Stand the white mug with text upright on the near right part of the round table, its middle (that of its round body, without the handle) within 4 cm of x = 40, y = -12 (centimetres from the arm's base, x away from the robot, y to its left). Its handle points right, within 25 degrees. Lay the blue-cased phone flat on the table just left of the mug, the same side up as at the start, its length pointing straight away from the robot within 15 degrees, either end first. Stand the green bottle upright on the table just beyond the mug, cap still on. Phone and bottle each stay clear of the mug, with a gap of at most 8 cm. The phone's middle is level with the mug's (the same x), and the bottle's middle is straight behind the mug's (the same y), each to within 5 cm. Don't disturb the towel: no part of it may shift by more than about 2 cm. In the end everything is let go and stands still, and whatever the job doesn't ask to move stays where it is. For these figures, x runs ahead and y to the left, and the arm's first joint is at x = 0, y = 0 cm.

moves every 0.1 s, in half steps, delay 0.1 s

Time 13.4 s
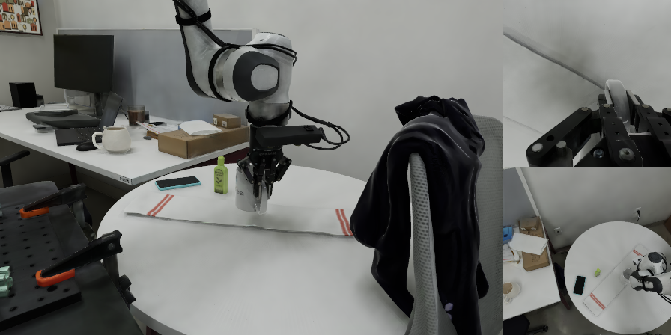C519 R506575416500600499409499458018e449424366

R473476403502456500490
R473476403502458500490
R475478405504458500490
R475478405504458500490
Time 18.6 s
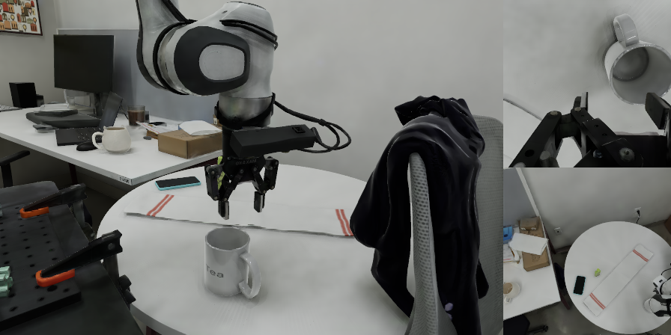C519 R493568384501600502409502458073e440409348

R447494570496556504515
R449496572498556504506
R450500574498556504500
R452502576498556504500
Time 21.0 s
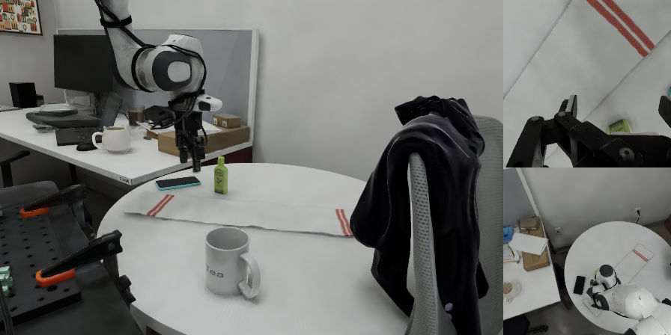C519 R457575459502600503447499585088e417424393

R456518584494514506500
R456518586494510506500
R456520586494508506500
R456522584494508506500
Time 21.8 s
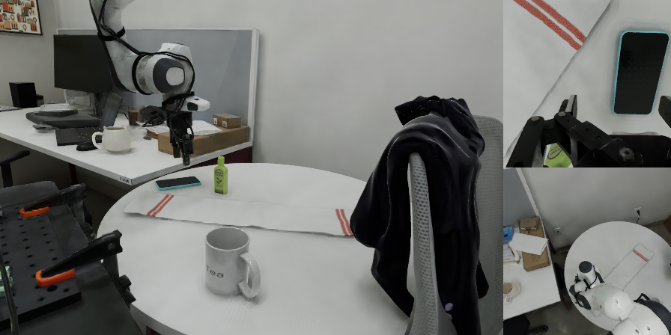C519 R446580483502600503450499587088e411435403

R474512537494508506500
R477514529494508506500
R479516521494508506500
R481516517494506506500
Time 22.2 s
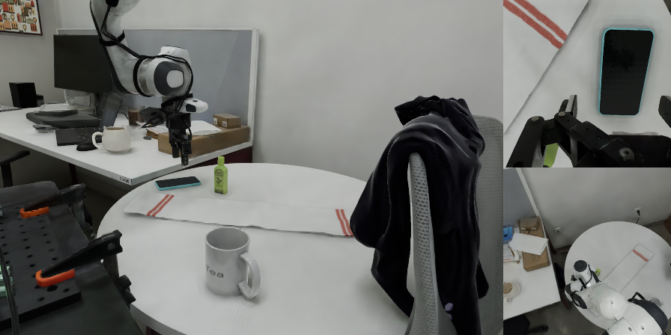C519 R444582488502600502451499587088e410440405

R483516513494506506500
R481514513496508506500
R481512511496508506500
R479512511496508506500
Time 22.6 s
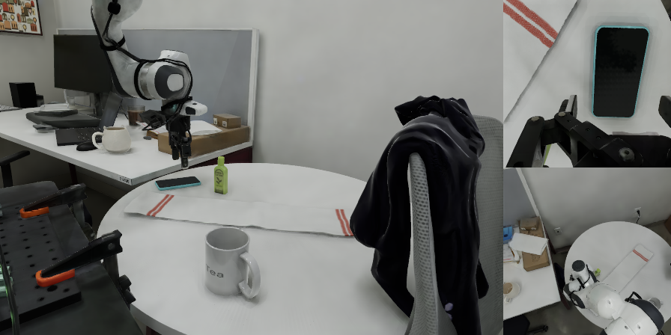C519 R443584491502600502451499587088e410443407

R482508509494508506500
R482506505494508506500
R484502501494506506500
R486500497494506506500
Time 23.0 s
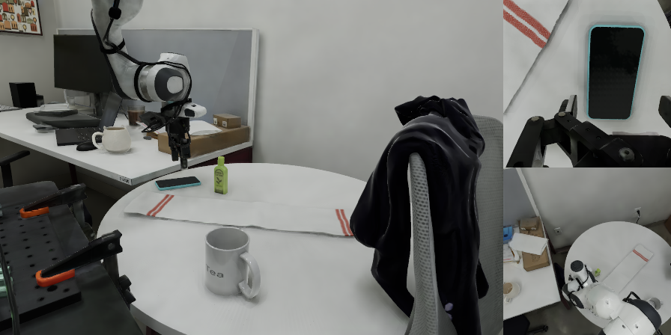C519 R443586493502600502451499587088e410445408

R486498495494506506500
R488496493494506506500
R488496495496506504500
R490498498498506504500
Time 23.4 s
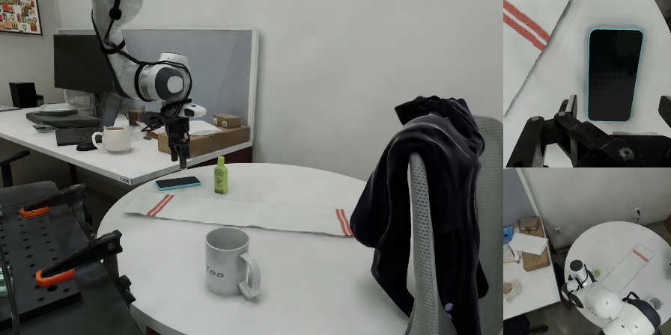C519 R442586492501600500452500588088e410445408

R494500498
hold
hold
hold
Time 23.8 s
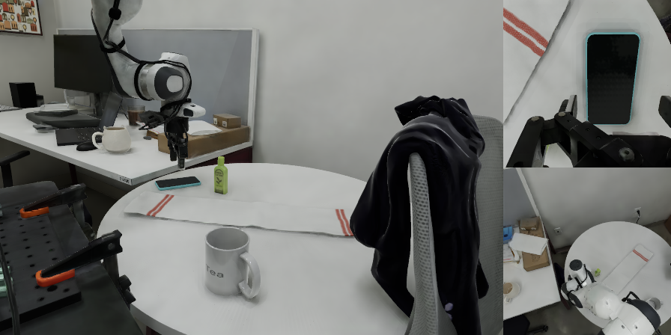C519 R441586492500600500454500589088e409446408

hold
R502526500
R502554500500498500500
R502568500
R504574504
R504562510
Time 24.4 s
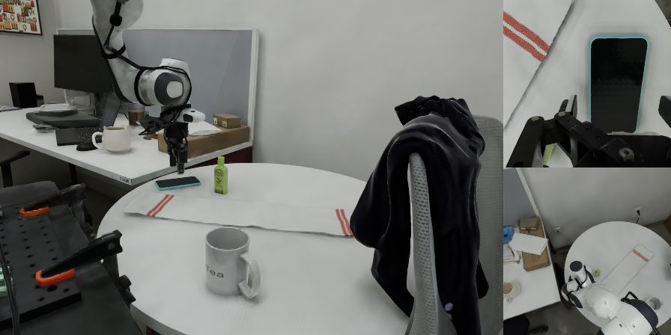C519 R440591491500600498454502589088e410449409

R505550516506496498500
R505534518506498500500
R505524518508498500500
R503516516508498500500
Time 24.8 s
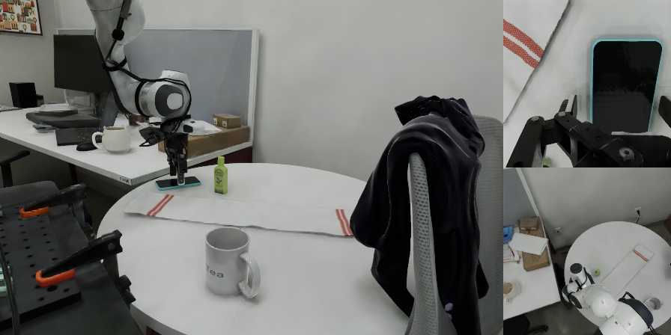C519 R441598490500600497453503588088e410454411

R503514514506498500500
R503510512506498500500
R503508512506498500500
R503506512506498500500
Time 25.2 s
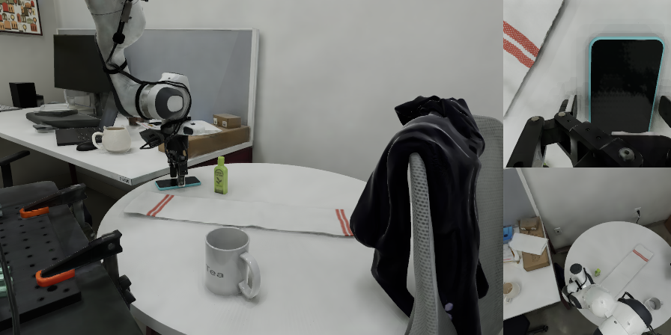C519 R441600491500600497453503588088e410456411

R504506510506498500500
R504506510506498500500
R502506508
R500504506
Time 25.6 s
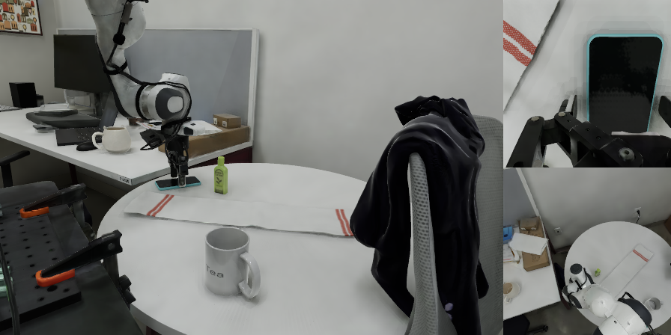C519 R441600492501600499453501588088e410456411

R500502504
R500500502502498502460
R500500500500498500460
R500500500500498500460
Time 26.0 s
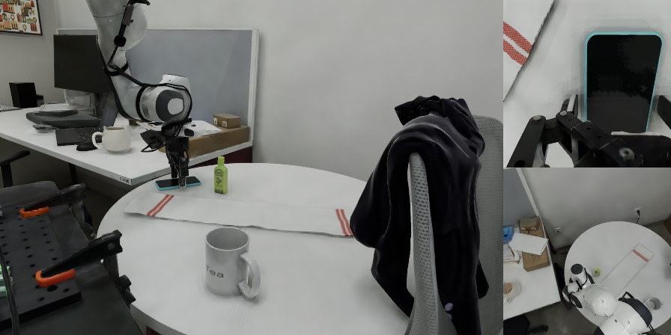C519 R441600492500600500453500588081e411457411

R498500500500500500460
R498500498500500500460
R498500498500500500460
R498478498500500500460
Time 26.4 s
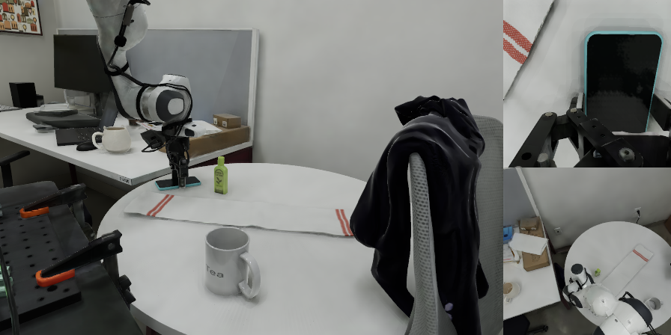C519 R441600492500600500452500588071e411457411

R498456498
R498434498
R498412498
R496422490
R495440480
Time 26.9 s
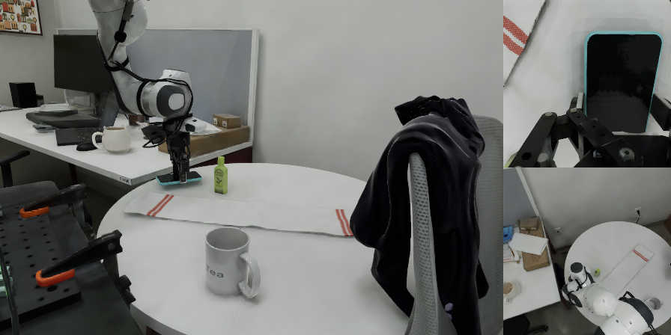C519 R442596495500600503453498588071e411455411

R493460472492500502490
R494474468492500500490
R493478470492500500490
R493478472494500500490
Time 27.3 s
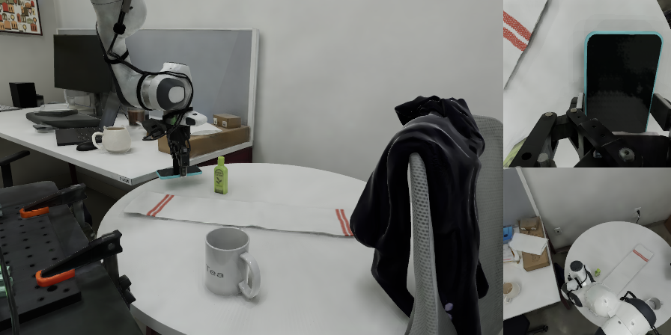C519 R442592495500600503453498588071e411451410

R495478478494500500490
R499480484
R500486490
R502494496
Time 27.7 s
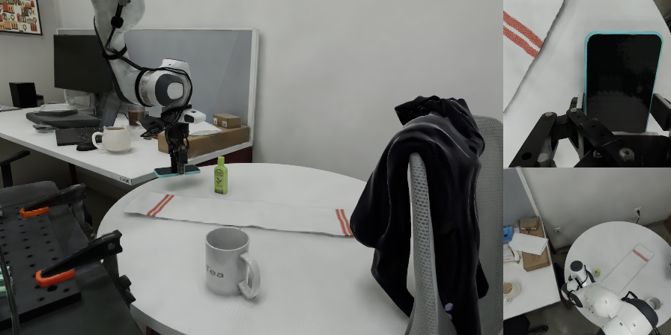C519 R441589493499600500453499588071e410448409

R502502498
R502508502
R504508504
R504506506
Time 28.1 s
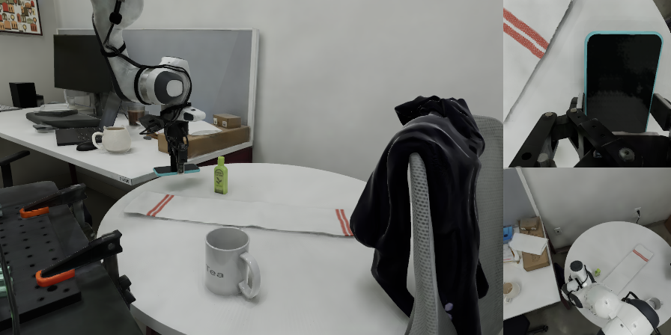C519 R441588491500600500452500588071e410447408

R504506506
R502506506
R502506506
R502506506
R502506506
R502506508
R502504508
R502502508
R502502508
